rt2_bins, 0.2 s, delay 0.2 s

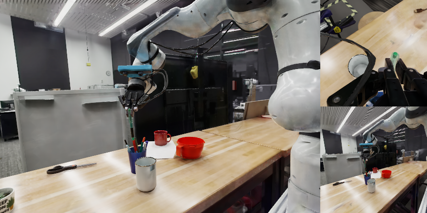R 485 231 262, -47 51 -72, 72 70 2, 13. Camera -39 506 337, 78 -62 -9, -63 -78 -3

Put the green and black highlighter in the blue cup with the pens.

0 129 125 126 128 130 128 255
